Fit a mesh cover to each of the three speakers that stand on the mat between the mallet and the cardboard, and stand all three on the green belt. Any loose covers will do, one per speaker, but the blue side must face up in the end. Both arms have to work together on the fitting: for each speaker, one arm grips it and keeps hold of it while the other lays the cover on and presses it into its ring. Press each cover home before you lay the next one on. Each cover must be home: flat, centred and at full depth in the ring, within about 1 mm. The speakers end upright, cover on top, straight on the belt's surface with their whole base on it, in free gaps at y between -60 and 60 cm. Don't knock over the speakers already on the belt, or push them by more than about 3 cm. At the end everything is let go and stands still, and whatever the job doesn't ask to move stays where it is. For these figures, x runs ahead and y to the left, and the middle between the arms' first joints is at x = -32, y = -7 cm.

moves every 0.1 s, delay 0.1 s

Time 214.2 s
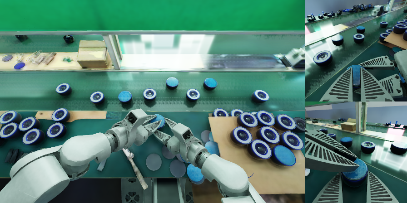C558 R511641307447553567578500562070e562600166 L511631308557562554569500428021e407569200

L498510498
L498507498
L497507498
L497506498
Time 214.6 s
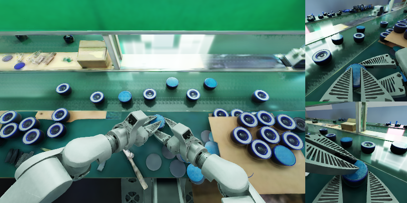C558 R511641307447553567578500562070e562600166 L511633308557561555569500428021e407569199

L498506498
L496502496
L494498495
L486490487
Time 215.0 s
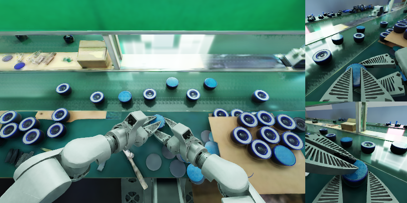C558 R511641307447553567578500562070e562600166 L510632307557561555569500428021e406568198

L479481480
L472485470
L468491464
L478498467
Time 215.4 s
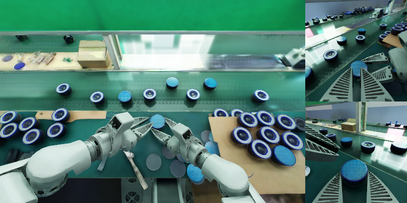C558 R511641307447553567578500562070e562600166 L500623301556561556570501429021e400561189

L487505473497502500500
L495504485
L500504493
L502501497
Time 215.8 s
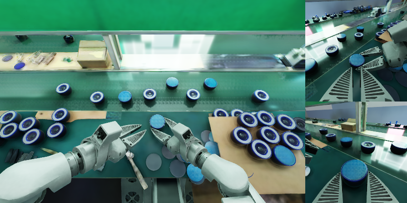C558 R511641307447553567578500562070e562600166 L495623293557562554569500428021e397554181

L501500498
hold
hold
hold
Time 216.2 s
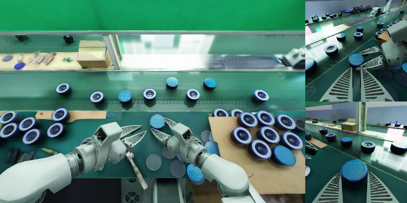C558 R511641307447553567578500562070e562600166 L495623293557562554569500428021e397554180

hold
R501494501
R501489502
R508483516
R515479530500501499500
R527484551500507499500
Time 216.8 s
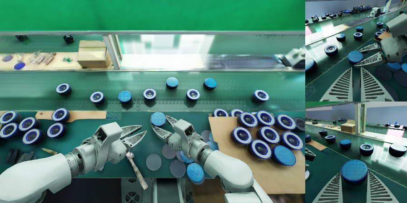C558 R513637310447553566578500562070e562600171 L495623292557562554569499427021e397554180

R533492563500511500500
R531499564501515500500
R526504559501517501500
R514510540501513501500
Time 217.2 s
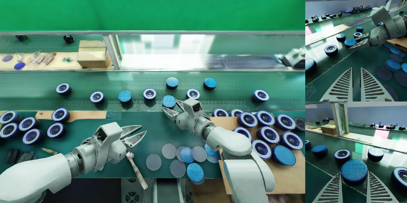C558 R527637334461554574588499547070e558599186 L495623292557562554569499427021e397554180

R505513524501507501500
R500512510e505501506
R498507504e511504503
R501504501
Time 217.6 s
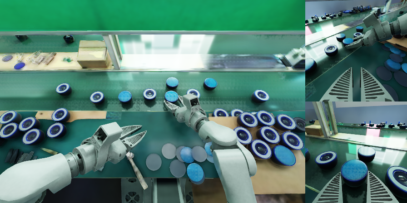C558 R530642342467553578592500538070e554597191 L495623292557562554569499427021e397554180

R499501501
R498500501
R498500500
R498500500
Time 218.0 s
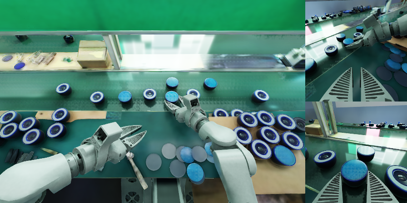C558 R531643343468553579592500538070e556598191 L495623292557562554569499427021e397554180

R498500500
R498500500
R498500500
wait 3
R499500500499500500521
R499500500499500500521
R500500500500500500512
hold
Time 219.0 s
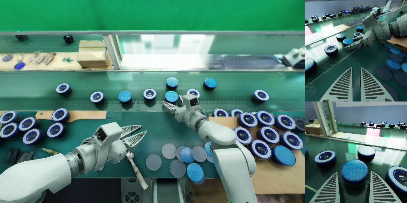C558 R530643343468553578592500538088e556598192 L495623292557562554569499427021e397554180

hold
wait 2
R501498497
R502495495
R505487488
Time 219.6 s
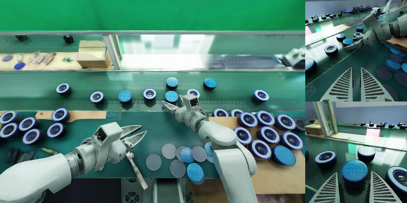C558 R530642343468553578592500538089e556598192 L495623292557562554569499427021e397554180

R508481482
R511476477e513506484
R513473473e515506484
R512479479
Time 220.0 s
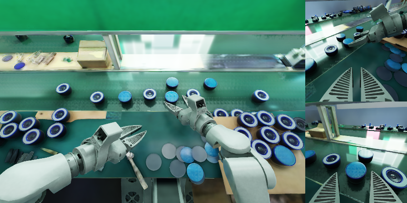C558 R533633335467553578592500539089e559599187 L495623292557562554569499427021e397554180

R507486485
R505494493
R503499498
R502501499
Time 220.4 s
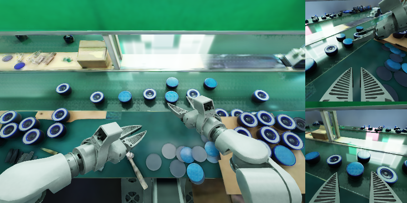C558 R535627330467553578592500539089e561600184 L495623292557562554569499427021e397554180

R502501499
R502501499
hold
hold
hold
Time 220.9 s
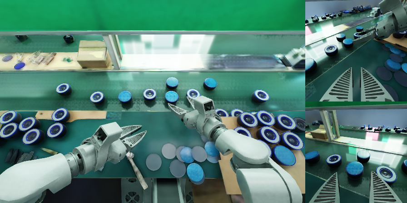C558 R535628330468553578592500538089e561600183 L495623292557562554569499427021e397554180

hold
hold
hold
hold
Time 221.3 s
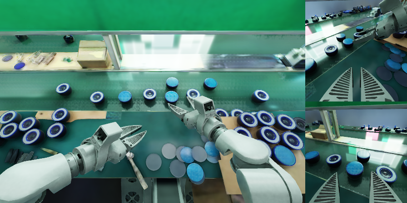C558 R535628330468553578592500538089e561600183 L495623292557562554569499427021e397554180

hold
hold
hold
hold
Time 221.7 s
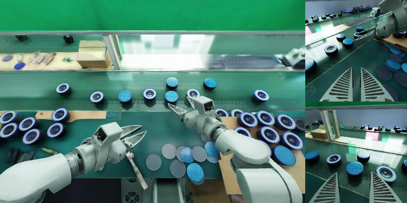C558 R535628330468553578592500538089e561600183 L495623292557562554569499427021e397554180

hold
hold
hold
hold
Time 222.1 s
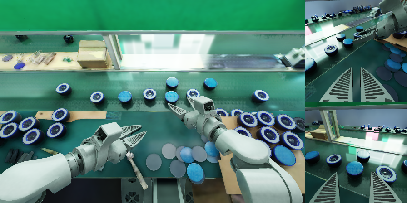C558 R535628330468553578592500538089e561600183 L495623292557562554569499427021e397554180

done
